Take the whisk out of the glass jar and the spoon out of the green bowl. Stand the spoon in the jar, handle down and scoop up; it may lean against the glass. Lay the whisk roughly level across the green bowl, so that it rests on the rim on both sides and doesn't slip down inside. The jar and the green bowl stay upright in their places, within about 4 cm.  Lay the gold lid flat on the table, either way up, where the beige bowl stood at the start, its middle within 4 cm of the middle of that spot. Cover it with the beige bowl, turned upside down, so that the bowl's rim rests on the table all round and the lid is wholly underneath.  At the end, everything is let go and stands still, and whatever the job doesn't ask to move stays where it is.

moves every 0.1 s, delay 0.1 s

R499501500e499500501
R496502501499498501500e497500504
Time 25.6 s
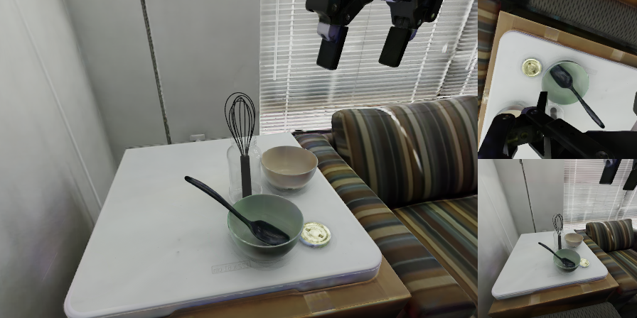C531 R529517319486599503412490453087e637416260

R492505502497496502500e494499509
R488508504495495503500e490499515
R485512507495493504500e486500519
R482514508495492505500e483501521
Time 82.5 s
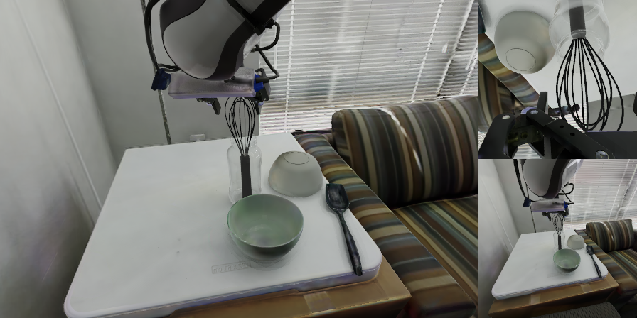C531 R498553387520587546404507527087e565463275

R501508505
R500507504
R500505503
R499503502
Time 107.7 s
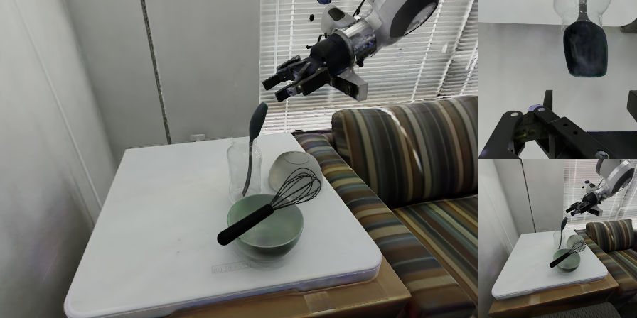C531 R512542388412543480522501403078e594442308

hold
hold
hold
hold
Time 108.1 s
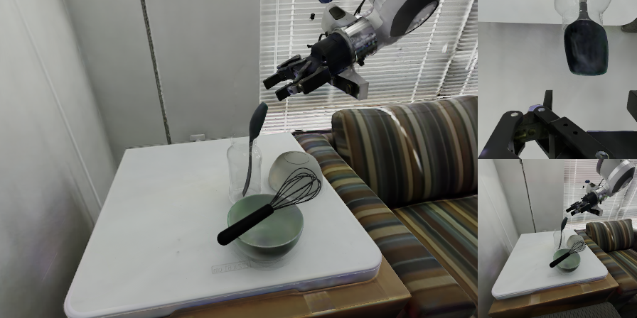C531 R512542388412543480522501402078e595442308

hold
hold
hold
hold
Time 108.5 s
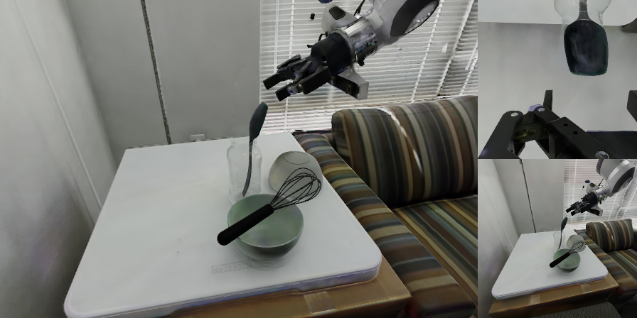C531 R512542388412543480522501402078e595442308

hold
hold
hold
hold
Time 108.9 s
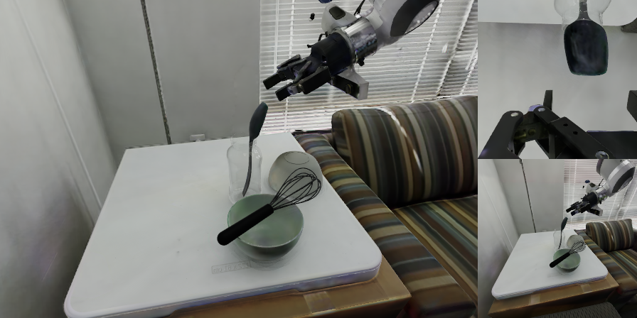C531 R512542388412543480522501403078e595442308

hold
hold
hold
hold
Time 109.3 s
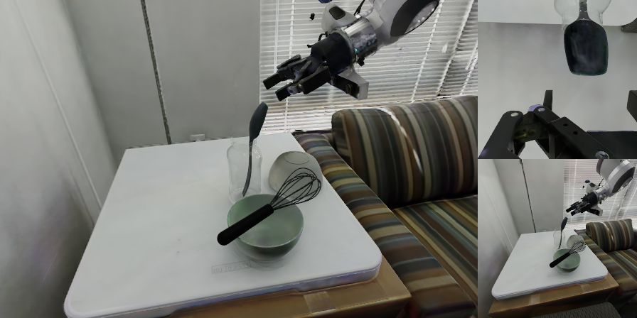C531 R512542388412543480522501403078e595442308

done
